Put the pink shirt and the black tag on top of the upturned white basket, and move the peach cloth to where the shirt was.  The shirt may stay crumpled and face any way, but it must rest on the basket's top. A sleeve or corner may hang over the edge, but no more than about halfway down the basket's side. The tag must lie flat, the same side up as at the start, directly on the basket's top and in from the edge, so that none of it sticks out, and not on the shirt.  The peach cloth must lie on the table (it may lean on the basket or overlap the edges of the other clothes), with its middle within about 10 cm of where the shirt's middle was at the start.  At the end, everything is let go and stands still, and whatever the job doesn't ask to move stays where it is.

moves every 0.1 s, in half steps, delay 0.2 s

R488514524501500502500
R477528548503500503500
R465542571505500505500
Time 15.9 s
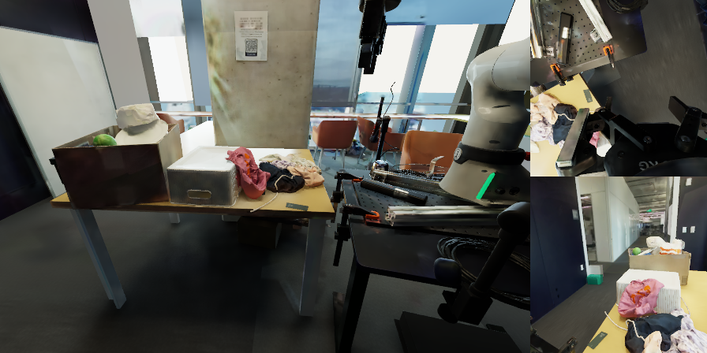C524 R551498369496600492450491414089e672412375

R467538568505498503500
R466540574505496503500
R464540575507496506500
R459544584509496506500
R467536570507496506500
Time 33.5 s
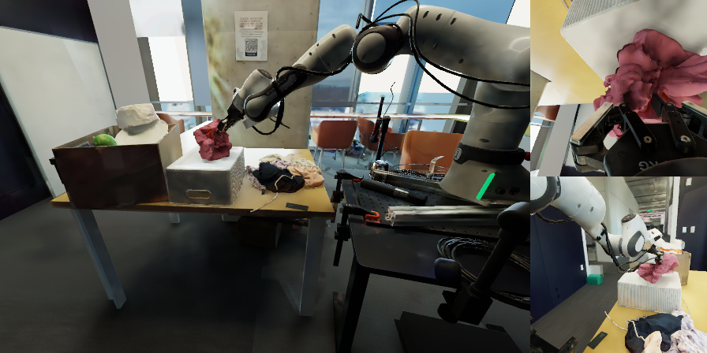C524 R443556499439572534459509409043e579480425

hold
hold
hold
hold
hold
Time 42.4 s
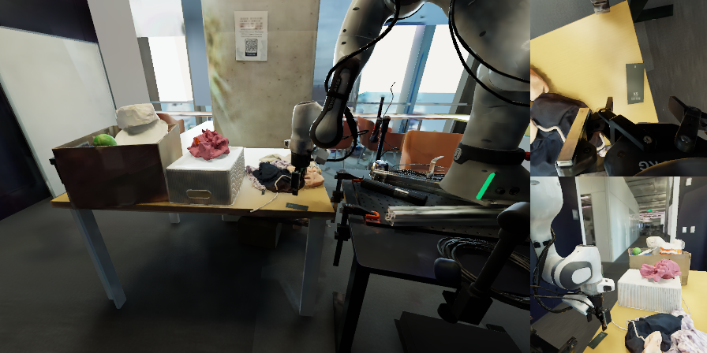C524 R532605438499600500462500407088e588444414

R505494497
R505494497
R505494497
R505524495499496498464
R508548494499492496464
R506566493499490496467
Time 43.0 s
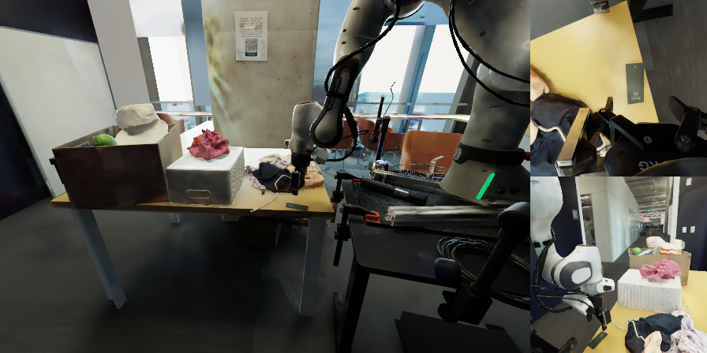C524 R532604438499600500462500408084e588445414

R503562497499490498478
R495564505500490500489
R487560511501492502500
R484558514501492502500
R484554514501494502500
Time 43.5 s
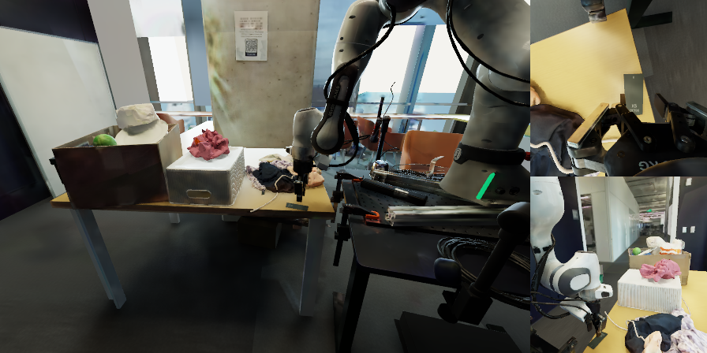C524 R535611435502600499464500407051e585448415

R484550514501494502500
R484546512501494502500
R484544512501492502500
R484542512503492503500
R484542512503492505500
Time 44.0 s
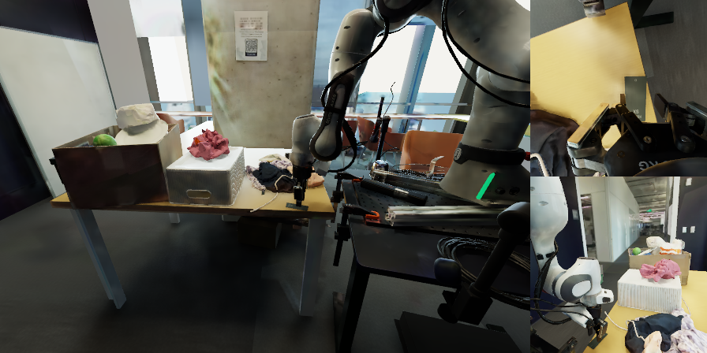C524 R535617435503600498464500407051e583453416

R487536511503494505500
R487532511501494502500
R487526511501494502500
R487522511501494502500
R489520511501494502500
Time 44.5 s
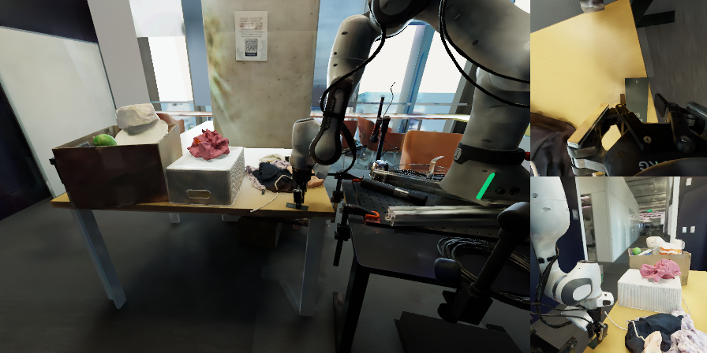C524 R534619435502600499464500407051e582456417

R489520511501494502500
R491520510501494502500
R492516506
R497510505
R497504503
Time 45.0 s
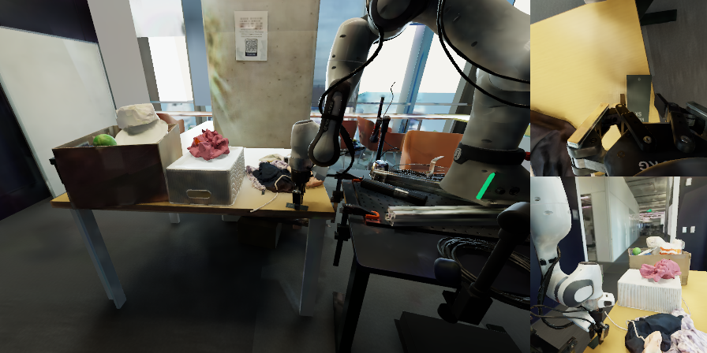C524 R533621436502600499466500406051e581457417

hold
hold
hold
hold
hold
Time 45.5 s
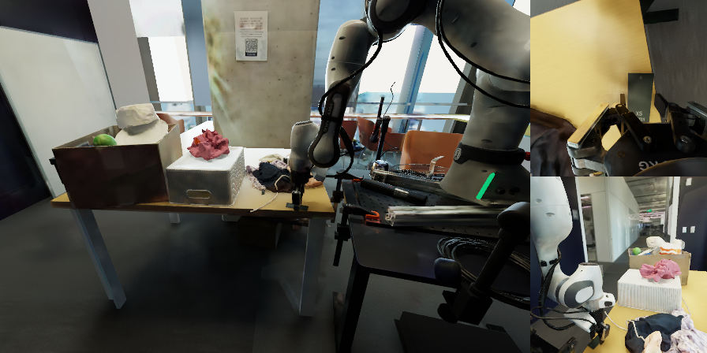C524 R533622437501600500468500405052e581458417

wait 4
R502504499
R502506499
R502506499
R502506499
R502506499
R502506499
R502506499
R502506499
R502506499
R502506499
R502506499
R502506499
R502506499
R502506499
R502506499
R502506499500502500468
R502506499500502500468
R503506497500502500472
R507504489498502499482e499500498
R507504489498502499483
R507504489498502499483
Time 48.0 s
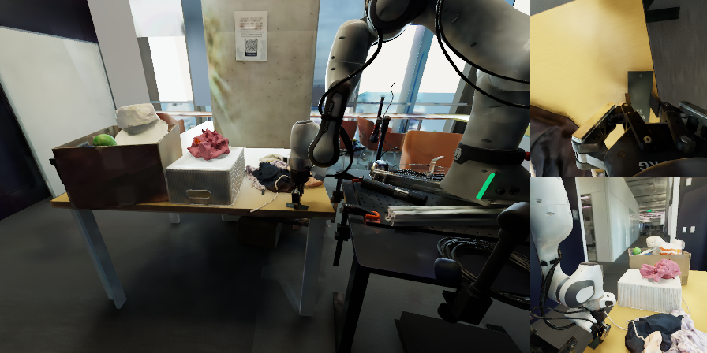C524 R532621438501600500467500405037e582456417

R507504489
R507504489
R507504489
R507504489
R507504489
R507504489
R507504489
R507504489
R507504489
R507504489
R507504489
R507504489
R507504489
R507504489
R507504489
R507504489
R507504489
R500458492
R494410492
R463376499501502504490
R438346500502502507490
R424336498502502509490
R417340494500502508490
R411350493500502508490
R406358494500502508490
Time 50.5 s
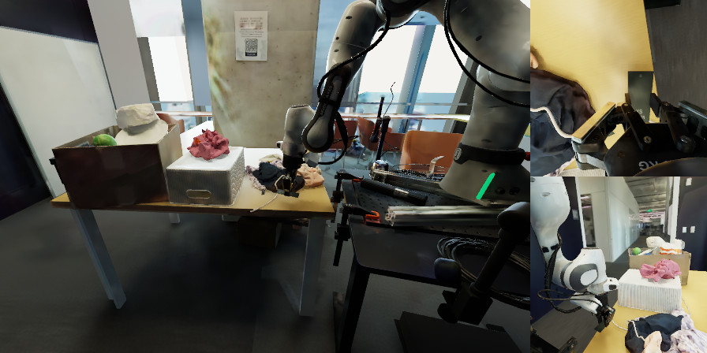C524 R518602442493600504468501405037e586448415

R398370496500504508490
R391380496499504510490
R398402496498504508490
R405422491498506506490
R411436491497506505490
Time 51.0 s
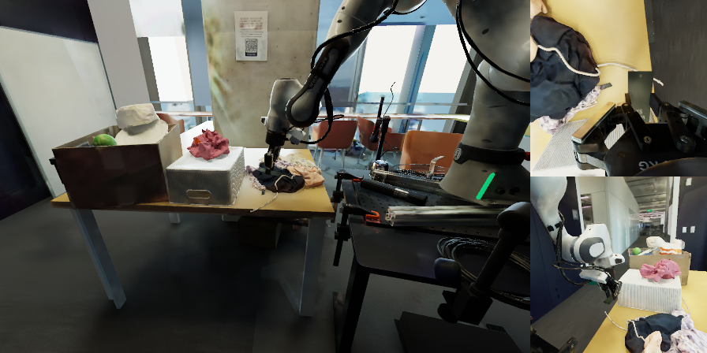C524 R498581447483598507470502405037e589442412

R434456485495506503490
R431466488495506503490
R424474490495506503490
R409472492497506503490
R424476488495506503490
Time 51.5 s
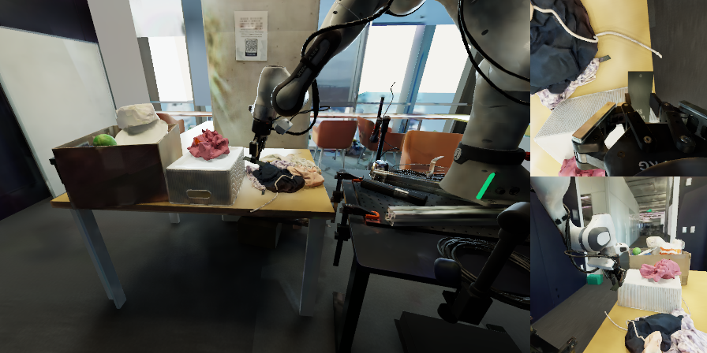C524 R484574450479597509470502405037e587444412

R418478489495506503490
R413480491495506503490
R402478497495506505490
R418480491495504503490
R414488490495504503490
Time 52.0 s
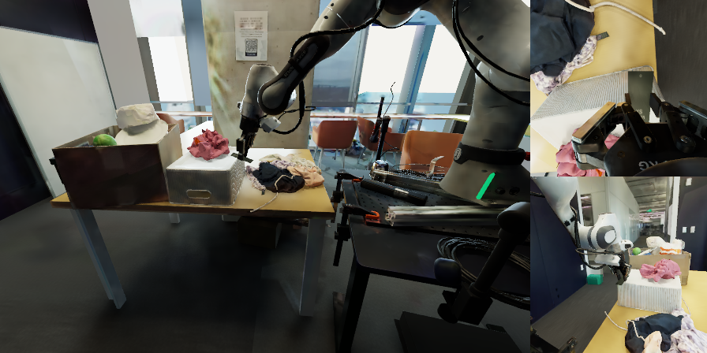C524 R471571454475596511469502405037e583452413

R409496490495504503490
R401500490495504503490
R414498488495504503490
R424508484493504502490
R435514481494504500490
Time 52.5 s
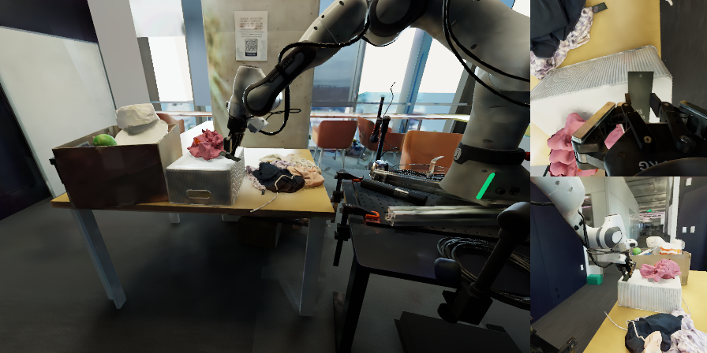C524 R457573458472595512469503405037e578464414

R442516478494504500490
R448512476494504500490
R453508473494504500490
R458500472492504500490
R463496469492504500490
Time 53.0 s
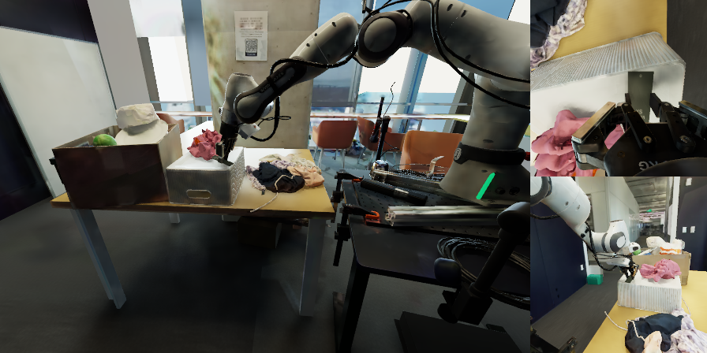C524 R451579461472595512469503405037e574477415

R465496468492502500490
R467498467492502500490
R468498465492502500490
R470496463492502500490
R475494460492502500490
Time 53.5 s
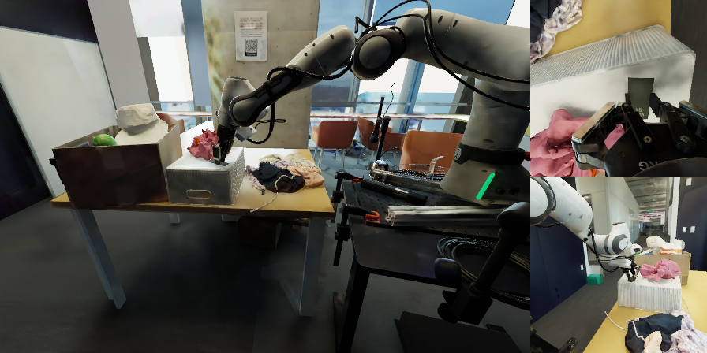C524 R447581462472595512468503405037e573485415

R480490459492502500490
R482488458492502500490
R485486457492502500490
R487484457492502498490
R489484462494500498490
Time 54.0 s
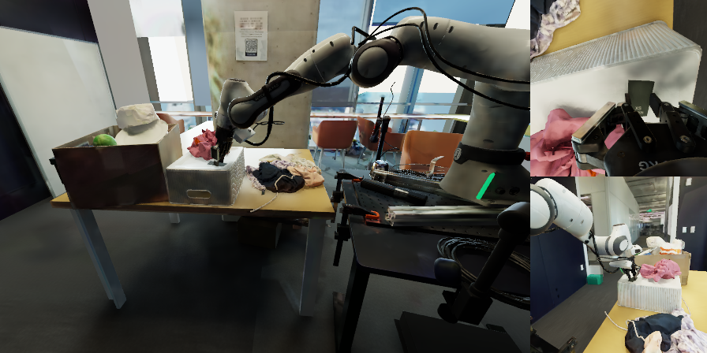C524 R446582462471595512468502405037e573489414

R492484477
R498490493
R503494505
R506496510
R504498507
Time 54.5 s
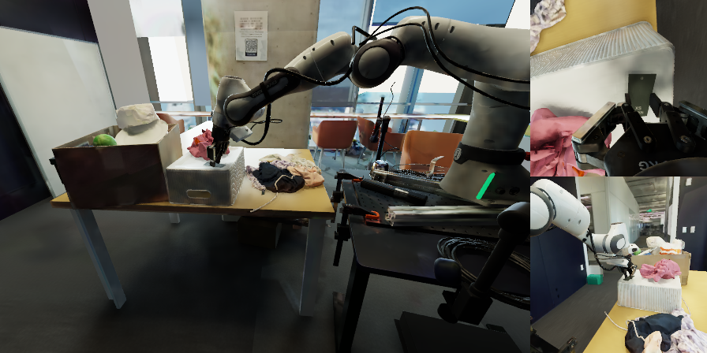C524 R444580456471595509468499405037e572490413

R505498505
hold
hold
hold
hold
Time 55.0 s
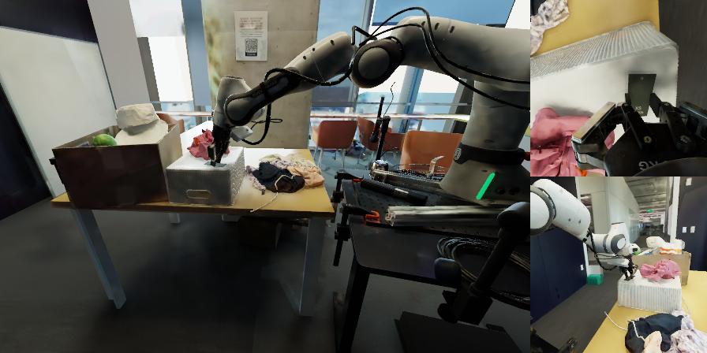C524 R444580458472595510467500405037e572490413

R502498499500500500514
R502498499500500500511
R502500499498500499511
hold
R502502499
R503502497
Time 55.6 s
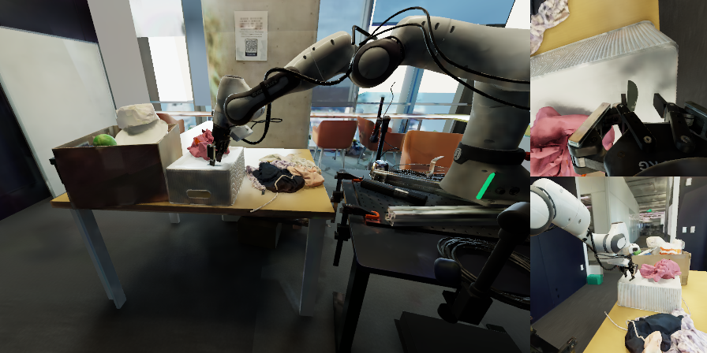C524 R444580458472595510467500405048e572490413

hold
hold
hold
hold
hold
hold
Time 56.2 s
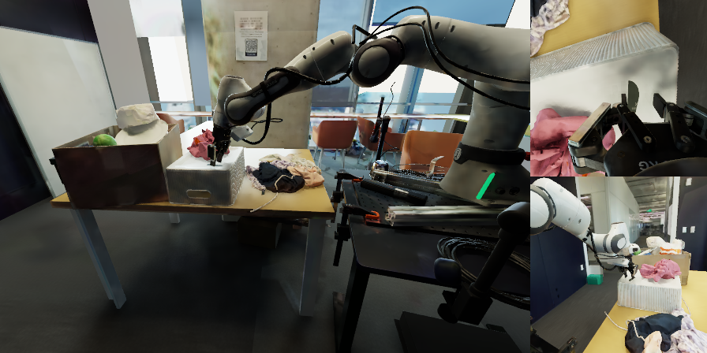C524 R444580458472596509467500406048e572488413

hold
R515458498
R532414496
R559406503501500496500
R582416509500500494500
R602438515498500491500
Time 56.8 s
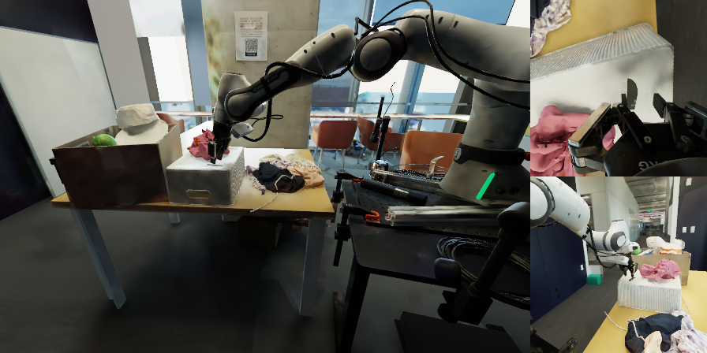C524 R446573458472596509467499406048e574481413

R582470511
R583488514500498494500
R584498518501498496500
R589500524501498496500
R569498522
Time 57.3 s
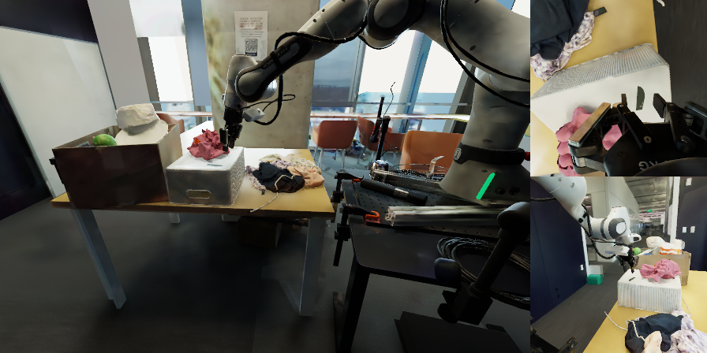C524 R461565460479598508465500406048e579461415

R572494525501496496500
R575492528501496496500
R582492532499496496500
R563492529
R564492533501498498500
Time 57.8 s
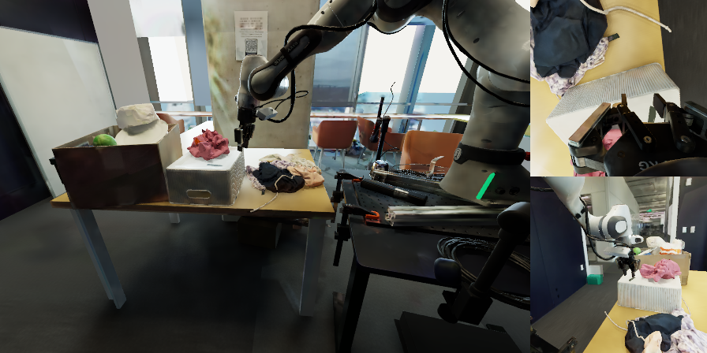C524 R477566464485599506464501407048e585451416

R565496536501498498500
R572498540501498498500
R555498535
R557498542502498501500
R558500546502498501500
